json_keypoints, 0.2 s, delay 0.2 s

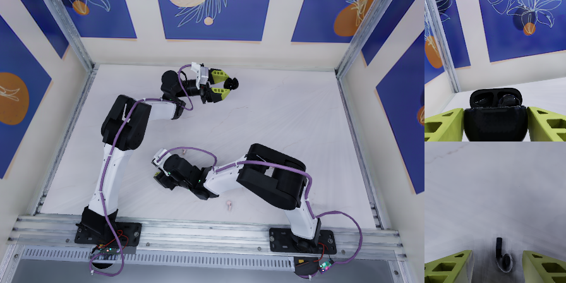R 217 161 28, 45 69 -57, 83 -55 -1, 41. L 467 -59 201, 1 -99 16, -99 -4 -15, 50. Camera -132 -38 836, 50 3 -86, 4 -100 -1
{"right": {"points": [163.3, 78.3, 97.4, 191.2, 177.6, 28.8, 242.3, 143.8, 28.0]}, "left": {"points": [465.4, 59.9, 181.6, 432.3, -59.8, 195.8, 501.5, -57.2, 206.4]}}

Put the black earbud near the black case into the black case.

{"right": {"points": [165.9, 74.0, 84.1, 194.2, 173.0, 15.3, 245.7, 139.3, 15.5]}, "left": {"points": [464.6, 58.7, 179.5, 433.7, -60.8, 194.3, 497.7, -58.6, 203.9]}}
